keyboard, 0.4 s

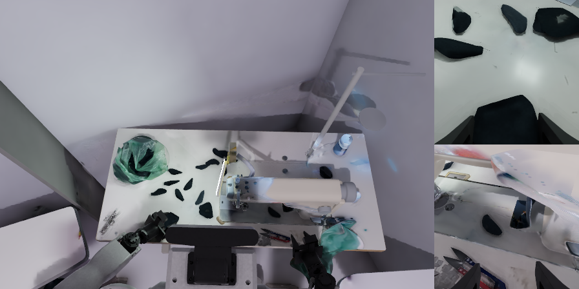R 299 1280 243, -21 47 86, 97 1 23, 47. L -209 1396 336, 62 55 56, 66 3 -75, 55. Camera 1409, -1 90 44, 100 1 0

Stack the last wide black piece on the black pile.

L> d12 r23 w2 x5
